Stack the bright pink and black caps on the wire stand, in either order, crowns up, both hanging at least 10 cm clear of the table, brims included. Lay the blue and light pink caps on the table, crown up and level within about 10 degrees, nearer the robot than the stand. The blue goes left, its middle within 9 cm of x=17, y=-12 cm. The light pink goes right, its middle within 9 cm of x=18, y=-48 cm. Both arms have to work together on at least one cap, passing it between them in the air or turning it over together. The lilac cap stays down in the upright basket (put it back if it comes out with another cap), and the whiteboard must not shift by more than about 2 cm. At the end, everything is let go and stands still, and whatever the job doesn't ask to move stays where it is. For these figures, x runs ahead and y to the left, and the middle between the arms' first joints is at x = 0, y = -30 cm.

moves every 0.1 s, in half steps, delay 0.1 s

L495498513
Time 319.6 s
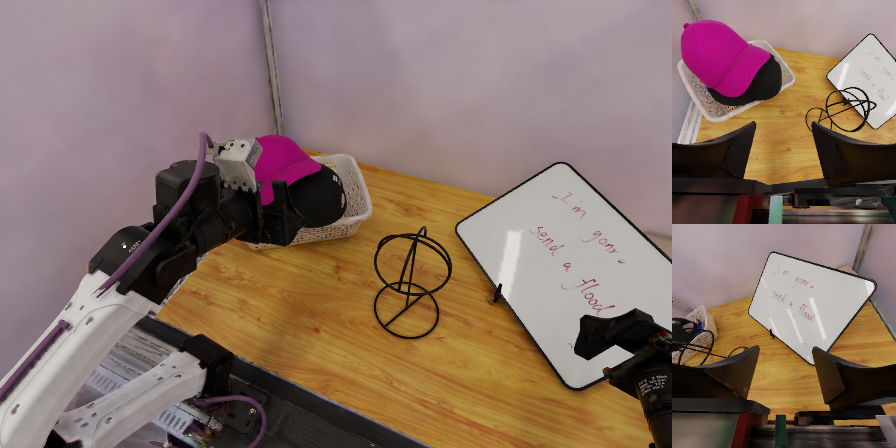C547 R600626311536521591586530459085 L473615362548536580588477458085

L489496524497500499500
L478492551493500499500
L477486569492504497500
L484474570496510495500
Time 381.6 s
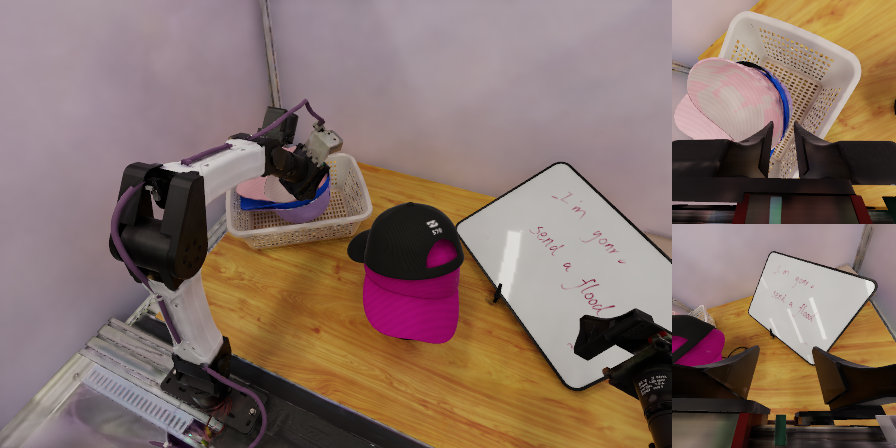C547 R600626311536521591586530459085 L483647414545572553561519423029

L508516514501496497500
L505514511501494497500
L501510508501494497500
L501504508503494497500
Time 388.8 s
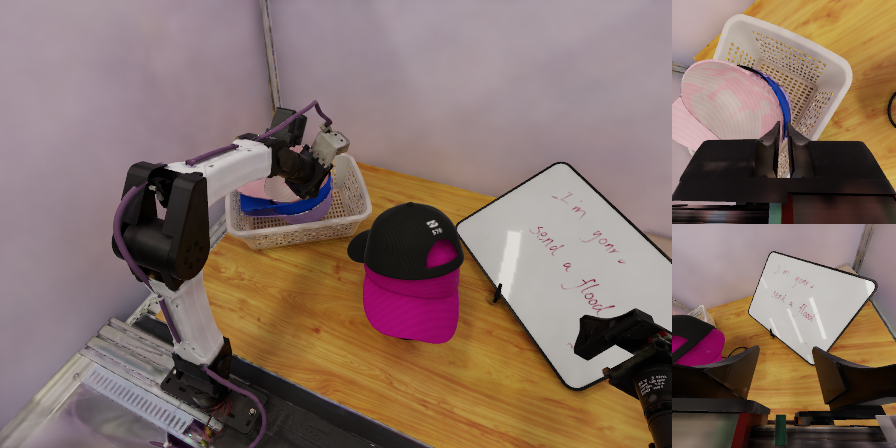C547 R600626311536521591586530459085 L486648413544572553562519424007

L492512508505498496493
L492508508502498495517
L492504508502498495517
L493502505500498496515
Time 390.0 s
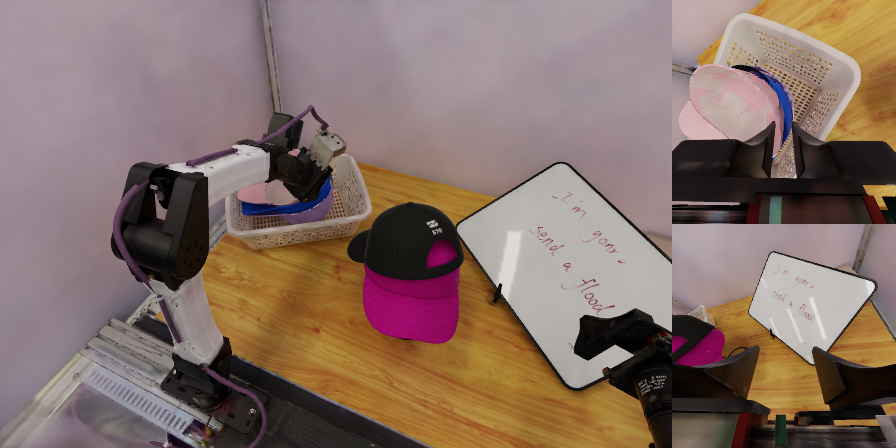C547 R600626311536521591586530459085 L485649414545570555562519424023

hold
hold
hold
L500498500496496500500
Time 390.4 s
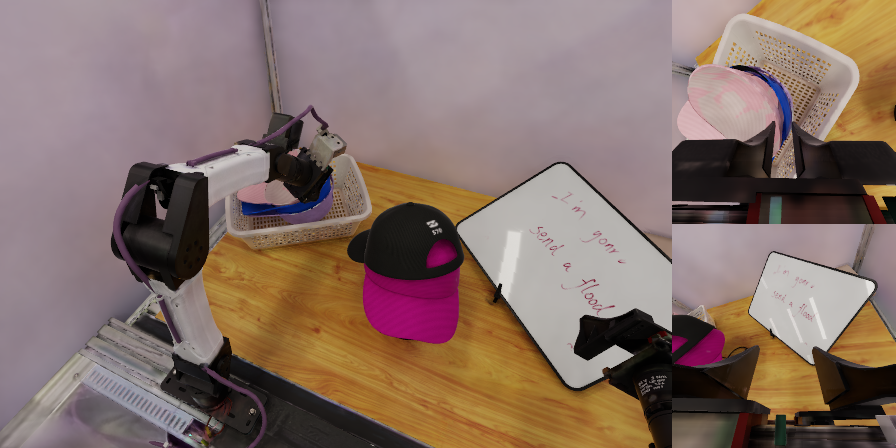C547 R600626311536521591586530459085 L485649414545570555563519424023

L502494504491492499500
L503488507482482499500
L506480515475474498500
L506476519469468498500
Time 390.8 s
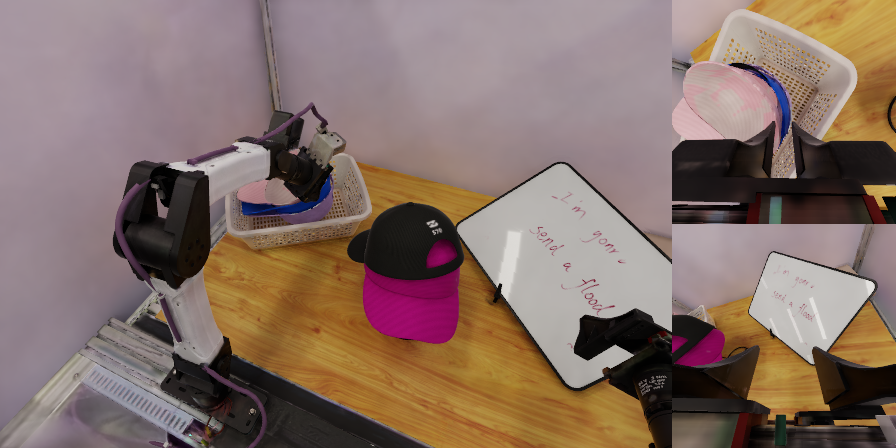C547 R600626311536521591586530459085 L485649414544572553566514426023

L501482513465464500500
L499492503466468502500
L496500495468472503500
L495506489478482505500
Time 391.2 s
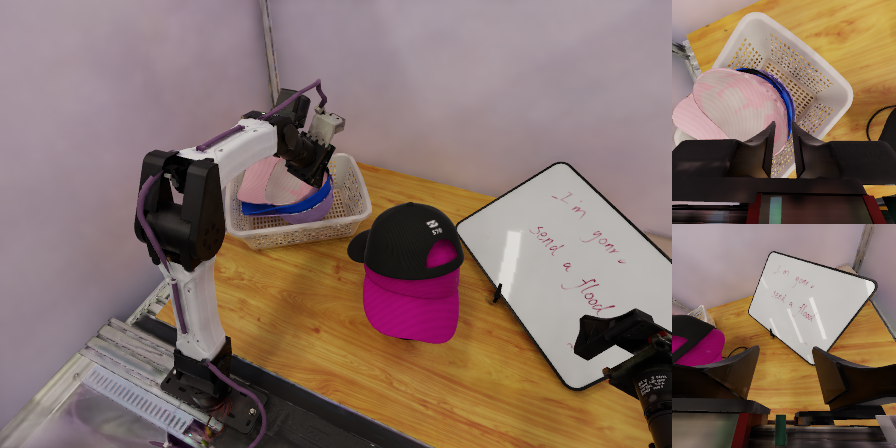C547 R600626311536521591586530459085 L486644419539578549577502437023

L497506488485490506500
L498506490492494506500
L500500496496496506500
hold
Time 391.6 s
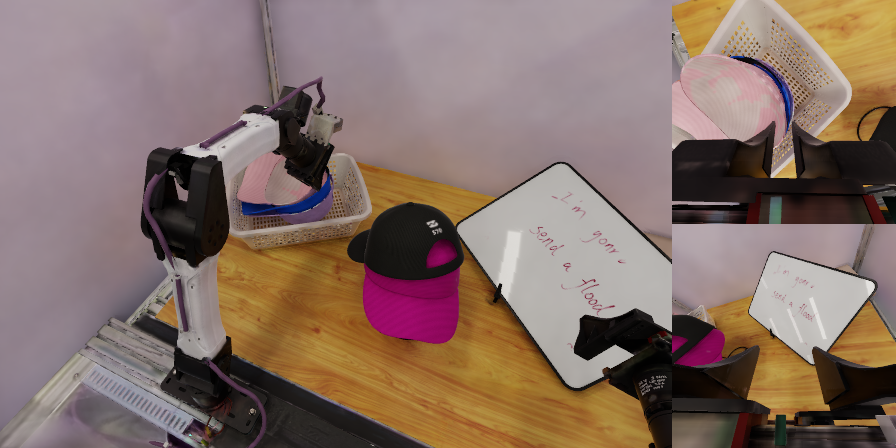C547 R600626311536521591586530459085 L485645417536581546580498440023

L503496503
L503498503
hold
hold
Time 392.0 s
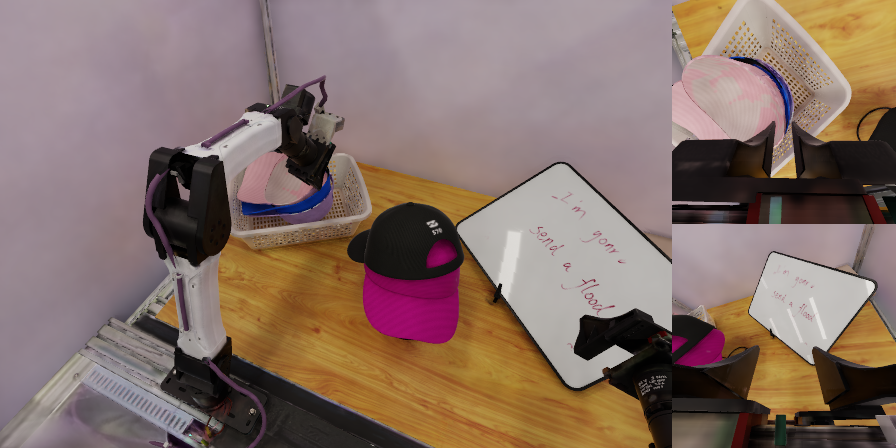C547 R600626311536521591586530459085 L486645417534582546580500441023

hold
hold
hold
hold
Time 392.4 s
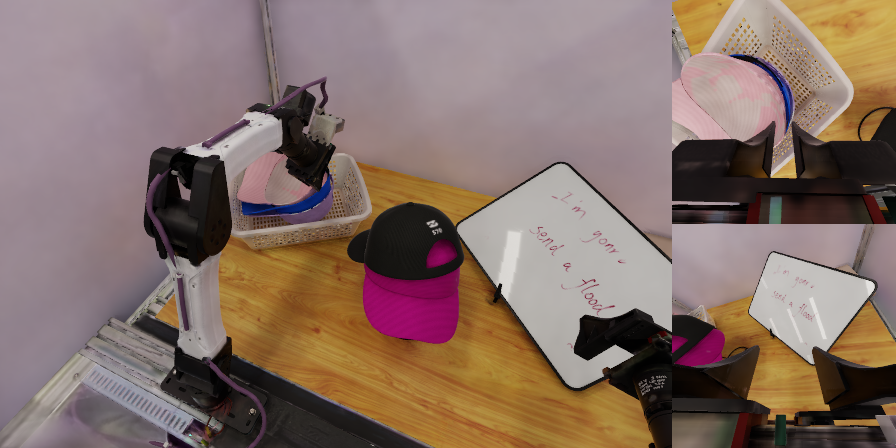C547 R600626311536521591586530459085 L485645417533582546581500441023

L503498503497500499500
L503498503494498501500
L507498506486492504500
L508502503479486507500
L506506498480486509500
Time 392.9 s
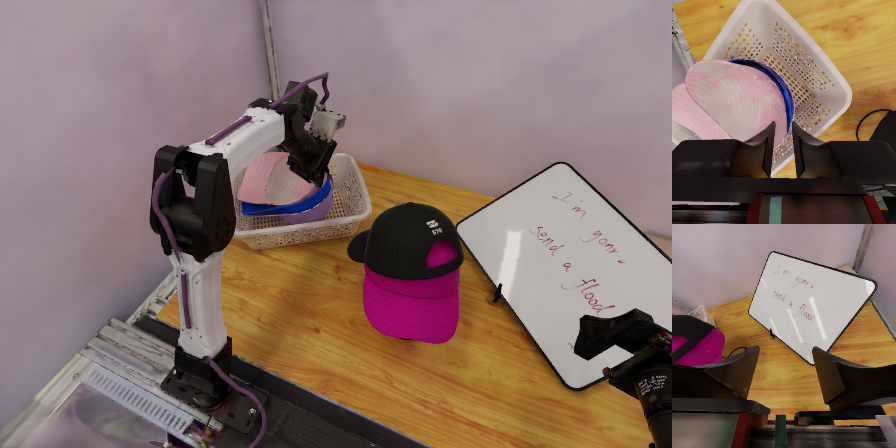C547 R600626311536521591586530459085 L487644420532583545582499443023

L500510489480486509500
L490514482483490507500
L489508485489492505500
L491506489493496503476
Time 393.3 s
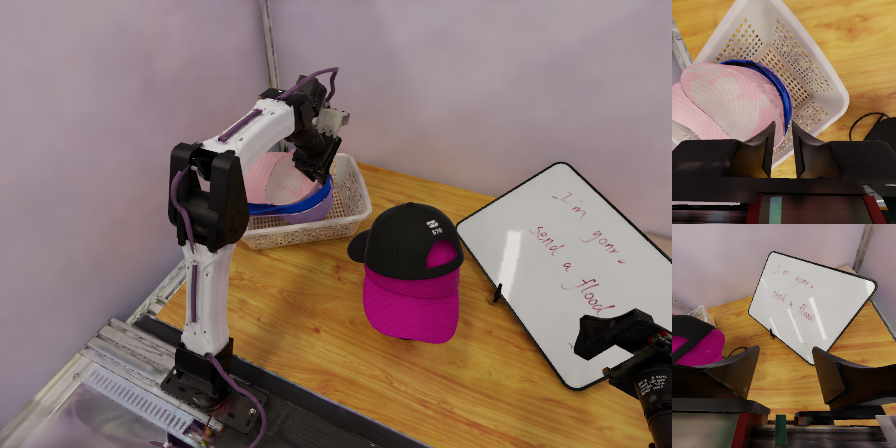C547 R600626311536521591586530459085 L488644420528587540585498447023

L494504492494496502476
L495504493496498502485
L496506495
L496506495
